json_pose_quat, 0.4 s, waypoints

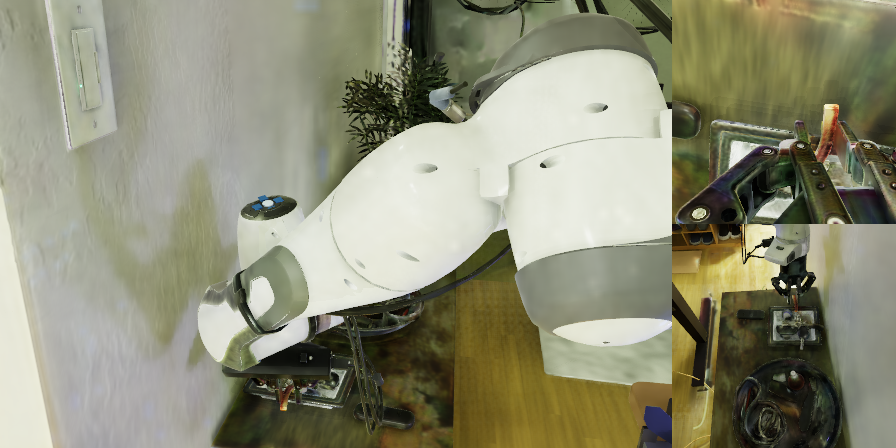R 618 -259 44, 1 -25 -97, 99 12 -2, 24. Camera 405 508 622, 17 -92 -36, -98 -18 0
{"arm": {"position": [0.618, -0.259, 0.044], "rotation": [0.088, 0.658, 0.742, -0.089], "gripper": 0.024}}

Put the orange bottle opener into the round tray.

{"arm": {"position": [0.625, -0.261, 0.038], "rotation": [0.098, 0.653, 0.746, -0.086]}}
